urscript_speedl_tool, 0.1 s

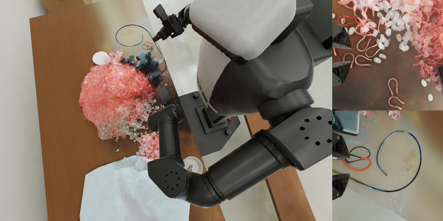R -74 830 751, -51 77 39, 61 0 79, 25. L -2 890 248, -15 96 25, 88 2 47, 20. Camera 943, 0 96 28, 100 0 0

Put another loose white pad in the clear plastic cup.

speedl(in_tool([0.000, 0.000, 0.000, 0.00, 0.00, 0.00]), a=5) # right
rq_move(182) # right
speedl(in_tool([0.133, 0.040, 0.107, 0.07, 0.33, -0.37]), a=5) # left
rq_move(196) # left
